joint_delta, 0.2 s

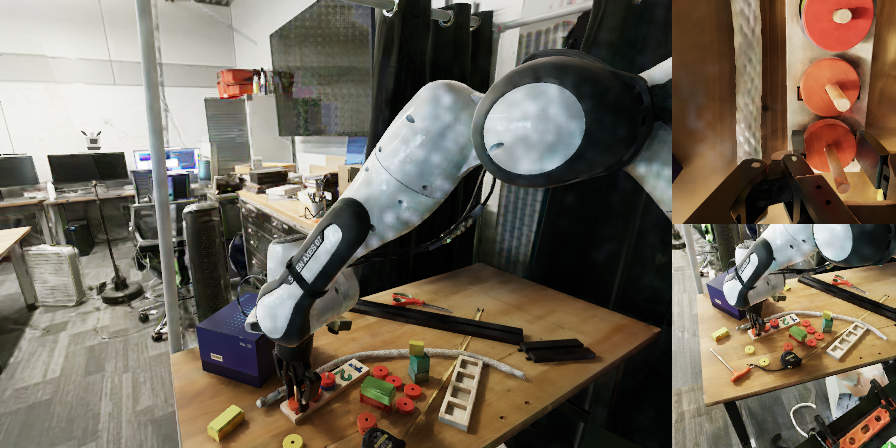R joints 15 38 -5 -106 6 144 -81, 631 123 26, 0 0 -100, -100 5 0, 36. Camera 136 456 551, 71 -65 -26, -68 -73 -3

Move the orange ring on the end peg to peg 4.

R505470495493493475506486
